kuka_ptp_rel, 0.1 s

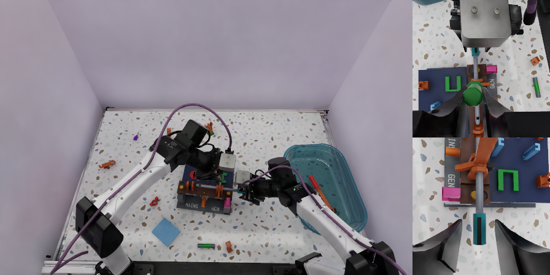R joints 22 72 45 -21 -39 -52, 263 -104 136, 24 78 -58, 96 -13 23, 43. L joints -38 99 97 -54 41 50, 269 -22 242, -8 -77 -63, -99 16 -7, 18. Camera -94 14 996, 56 1 -83, 1 -100 -1

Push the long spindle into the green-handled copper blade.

R: PTP_REL {A1 -0.65, A2 -0.85, A3 0.81, A4 -2.03, A5 -0.43, A6 -0.65}
R: GRIP(43.2)
L: GRIP(0.0)
